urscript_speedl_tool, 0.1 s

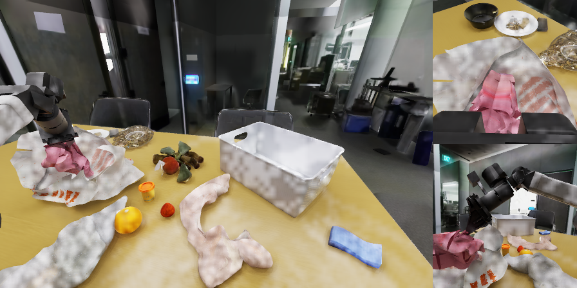R -489 264 513, -49 59 64, 80 1 61, 7. Camera 454, 0 45 90, 100 0 0

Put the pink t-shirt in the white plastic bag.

speedl(in_tool([-0.066, 0.032, 0.109, 0.01, -0.25, 0.00]), a=5)
rq_move(255)
